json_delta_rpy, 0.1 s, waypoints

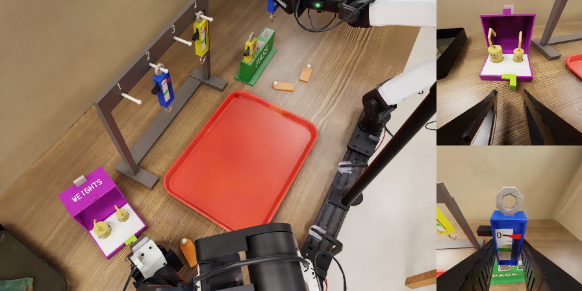R 384 -348 268, 98 -4 -22, -4 -100 1, 36. L 347 365 36, 88 -22 -43, -25 -97 0, 39. Camera 110 415 794, 26 -44 -86, -86 -51 0

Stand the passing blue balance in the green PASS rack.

{"right": {"position": {"x": -3.5, "y": -9.7, "z": -26.9}, "rotation": {"roll": -0.7, "pitch": 0.4, "yaw": 3.2}, "grip": 0.27}, "left": {"position": {"x": -0.5, "y": -0.3, "z": -0.8}, "rotation": {"roll": 0.0, "pitch": -0.3, "yaw": 0.4}}}
